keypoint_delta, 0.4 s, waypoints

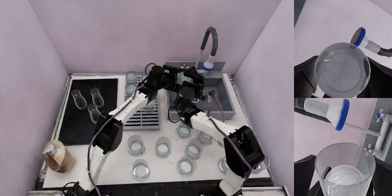R 240 644 577, 63 -5 77, 26 95 -16, 85. L 198 669 598, 79 22 57, -9 -88 47, 71. Camera 934, 1 82 57, 100 -1 0

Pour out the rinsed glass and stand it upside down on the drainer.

R482516442494508508504502494 L500501500504534479496462518
